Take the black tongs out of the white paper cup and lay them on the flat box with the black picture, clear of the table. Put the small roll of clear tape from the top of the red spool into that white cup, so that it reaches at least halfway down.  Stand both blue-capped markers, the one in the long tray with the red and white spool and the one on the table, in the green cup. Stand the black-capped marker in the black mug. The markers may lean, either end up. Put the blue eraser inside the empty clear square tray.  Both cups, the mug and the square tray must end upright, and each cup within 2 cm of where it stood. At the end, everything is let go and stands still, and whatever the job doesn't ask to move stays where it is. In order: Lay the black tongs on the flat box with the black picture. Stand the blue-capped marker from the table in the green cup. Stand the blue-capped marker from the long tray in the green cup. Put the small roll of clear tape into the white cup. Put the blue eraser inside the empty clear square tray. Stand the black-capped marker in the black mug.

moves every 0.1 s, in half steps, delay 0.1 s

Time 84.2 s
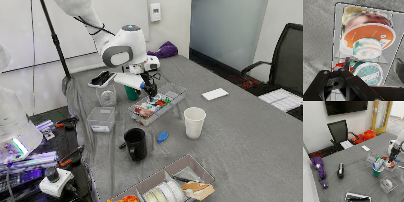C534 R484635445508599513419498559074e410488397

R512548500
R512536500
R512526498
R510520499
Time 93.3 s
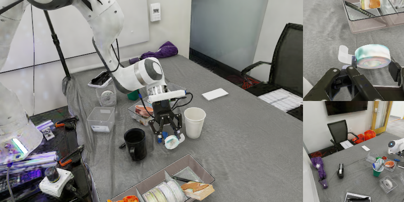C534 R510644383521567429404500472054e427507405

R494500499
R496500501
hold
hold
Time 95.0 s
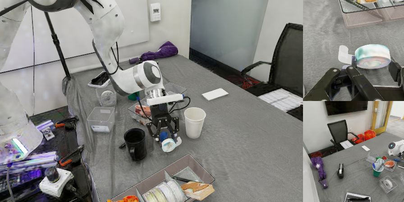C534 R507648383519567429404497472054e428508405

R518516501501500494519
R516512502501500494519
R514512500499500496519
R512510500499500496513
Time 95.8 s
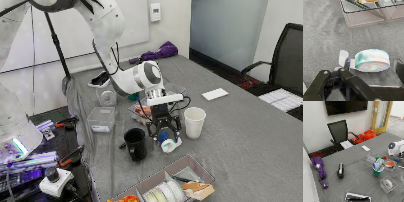C534 R508648383520567429404499472073e429509405

R510510501
R508510499
R504506499
R502502498
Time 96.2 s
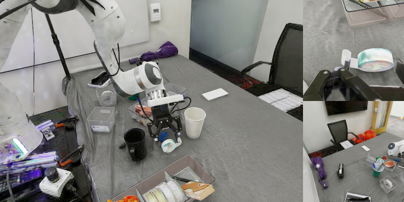C534 R508650383521567429404500472073e429510405

R502500498
hold
hold
hold
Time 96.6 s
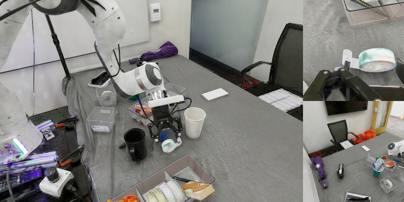C534 R509650383521567429404500472073e429510405

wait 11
R495478507
R494460515
R490422528
R483388537
R473378536501506504500
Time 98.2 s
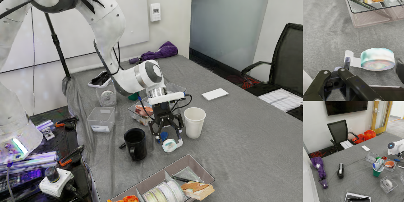C534 R511644386524567429405502470073e427507406

R464380533501510506500
R464412519505522505500
R466444505507534503500
R475472493512552502472
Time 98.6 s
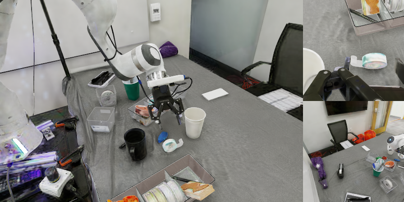C534 R509630391518568429402505480072e422500405

R488488488516566500472
R504496487522580495474
R514504486523590493485
R519512489525594492494
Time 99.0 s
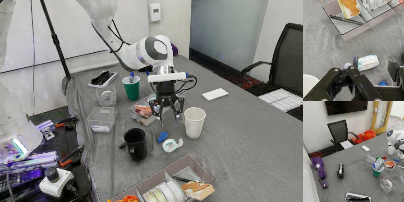C534 R509627388499574433401509512045e423501403

R521518493527596492500
R522520497527598492500
R522520501527598494500
R523520503529598494500
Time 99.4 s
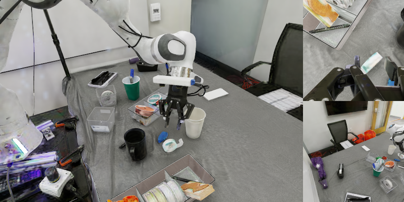C534 R512628385474584452422512562046e429508397

R523520505529596494500
R519524505527588494500
R515526508527582494500
R506532513524564499500
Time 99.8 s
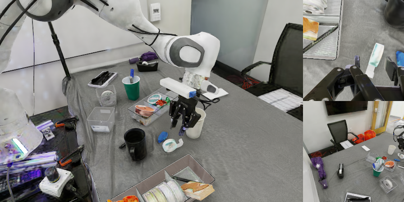C534 R515630382465590473452508587046e433512392

R498536516520550499500
R497528521514532502500
R499518524510518503500
R504510526510510503500
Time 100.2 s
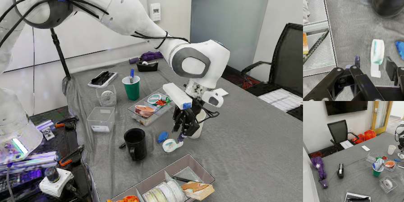C534 R514634381462591483469504595046e435515388

R504506526510508501500
R503504522510506501500
R503504520510506503500
R502502514508506501500
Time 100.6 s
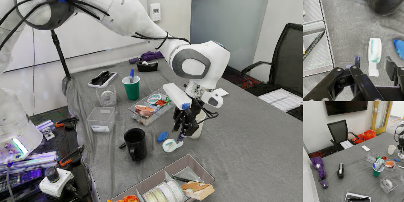C534 R515635384462591487471502596046e435515388

R501502508506504501500
hold
hold
R496498503
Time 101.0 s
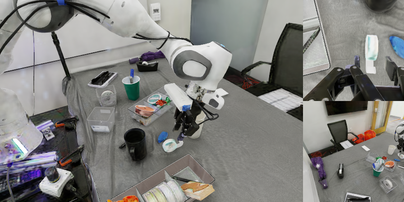C534 R515635384462592489473500596046e435516387

R496498501
R496498501
R498498498
hold
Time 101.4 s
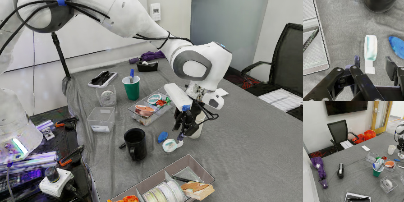C534 R515635384461592489472499596046e435516387

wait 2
R490512501
R480526505498500500500
R474542504
R470554502
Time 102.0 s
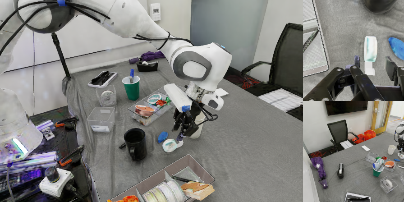C534 R513638385460591489472499596046e436517387

R476552501
R480544501
R486532498
R490524497
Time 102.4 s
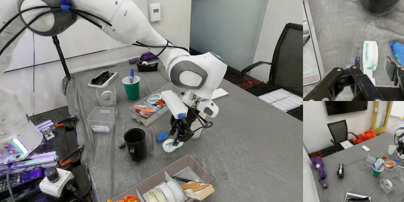C534 R510644385459591490472499596046e436518387

R493516497
R495510497
R497508496
R497506496
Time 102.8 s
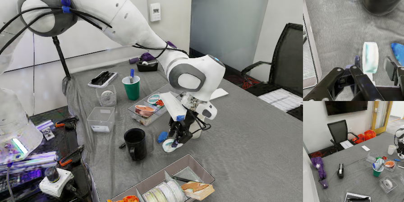C534 R510645385459591490472498596046e437518387

R497506496497502494460
R497506496497502494460
R495504497497500496460
R495498495498500498466
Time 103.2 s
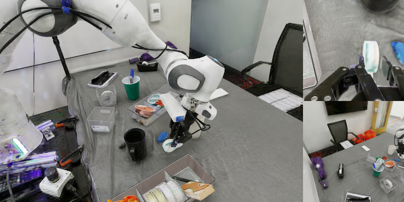C534 R510646385460591490473499596022e436518387

R495494495498500498475
R495492495498500500481
R497492496498498500481
R498494498498498500481
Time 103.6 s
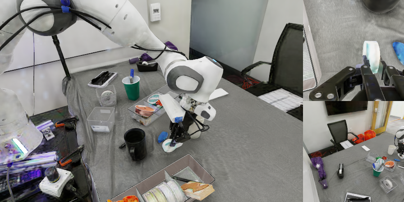C534 R509646385461591490474500596019e436518387

R500494498
hold
hold
hold
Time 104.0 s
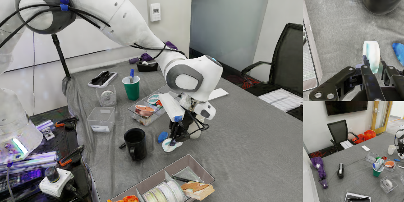C534 R509645384461591489473500596019e436516387

hold
R500498500
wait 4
R500480500
R500462500
R503426504
R505394507
R514360516502498500490
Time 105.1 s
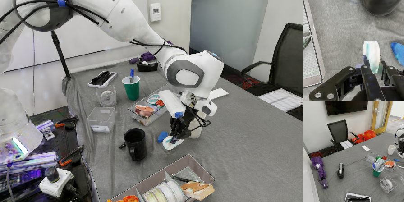C534 R510638384461591488473501596019e434513387

R524338525504498497490
R535328533505496495490
R540328541507496493490
R549358550510492488490
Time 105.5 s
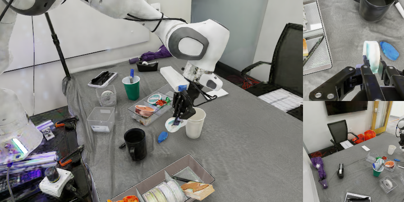C534 R515610388466593487472503596019e428504388

R556388555512490484490
R565444561517486477490
R572486567518482473490
R582534569523480464490
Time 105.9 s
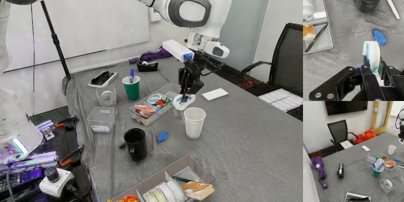C534 R525599396479597489466503594019e425500389

R585566573525476460490
R569576561523480464490
R551572549520482471490
R533550532516488482490
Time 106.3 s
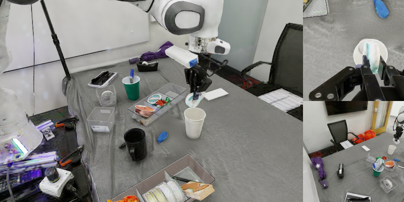C534 R534607403496600494458504591019e425500390

R521530521513494490490
R514514514512496496490
R512508512512498498490
R512508510512498498490
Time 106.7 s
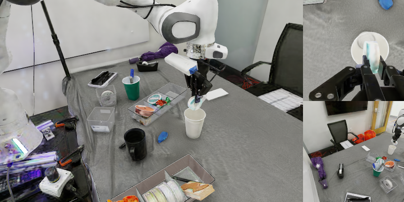C534 R535609404499600495457504590019e425501390

R512508510510498499490
R511508507508498499490
R509508505
R507506505
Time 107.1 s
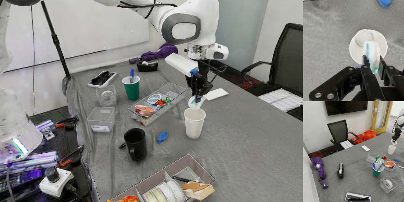C534 R536610405500600499456500590019e425501389

R507504503
R507500503
R506498501
R504498501
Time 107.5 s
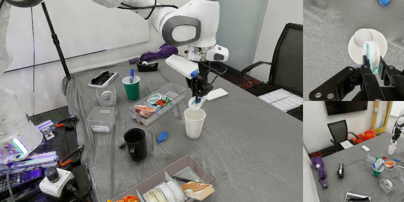C534 R536610406500600500456500590019e425501389

hold
hold
hold
hold
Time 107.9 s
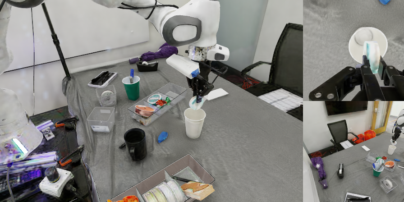C534 R536611406500600500456500590019e426502389

hold
R498514500
R496530503
R498552502
R500568502
R502576502
R502576500
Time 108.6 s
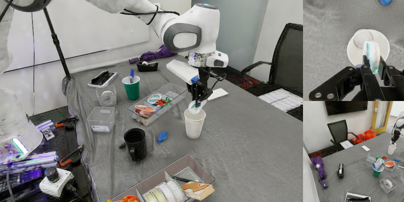C534 R536619406498600501456499590019e428505389

R502570500
R502564498
R501554496
R501548496
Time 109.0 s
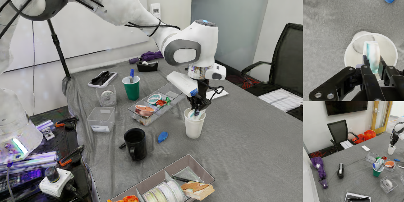C534 R536630407498600502456498590019e432510389

R503540493
R503534493
R503526493495500497490
R503522492495500497490
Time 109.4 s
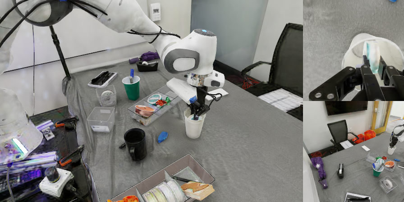C534 R536635407498600502456497590019e433512389

R505512491495500497490
R505506491495500495490
R505502491495500495490
R505500491495498497490
